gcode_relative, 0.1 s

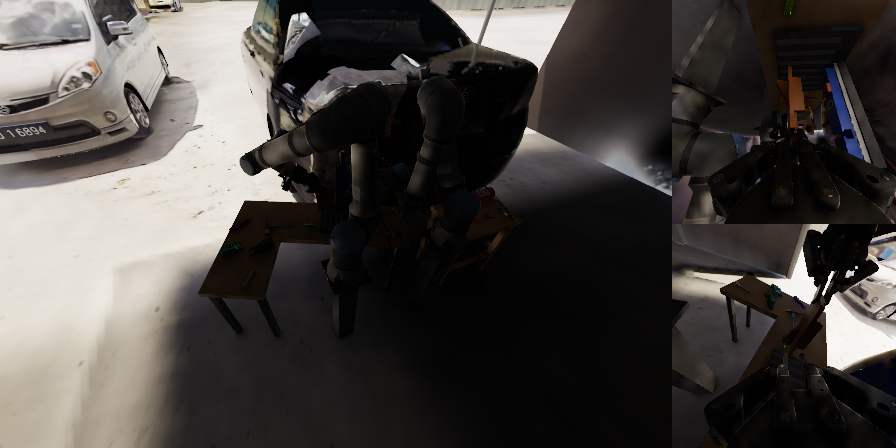R 310 137 689, 31 75 -58, 93 -11 35, 19. L 348 224 755, -30 -72 -62, 92 -39 0, 10. Camera -509 482 1448, 66 -24 -71, -35 -94 0

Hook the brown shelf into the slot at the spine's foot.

T1 G91 G1 X0.0 Y0.0 Z0.0 A-4.0 B-8.3 C7.2 S59.3
T2 G91 G1 X0.0 Y0.0 Z0.0 A0.0 B0.0 C0.0 S0.5
